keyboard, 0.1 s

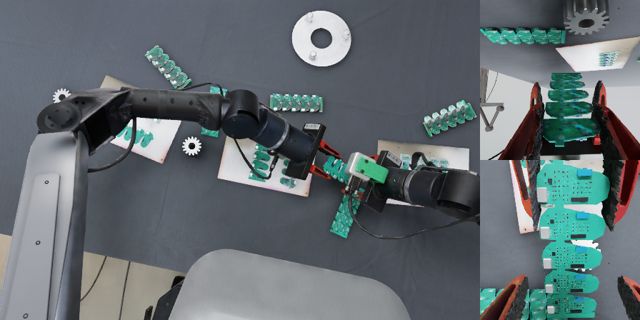R 231 832 92, -51 83 23, 41 0 91, 61. L 181 808 111, 77 56 -30, 38 -3 92, 37. Camera 919, 0 99 15, 100 0 0

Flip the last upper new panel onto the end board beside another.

R> x3 L> x12
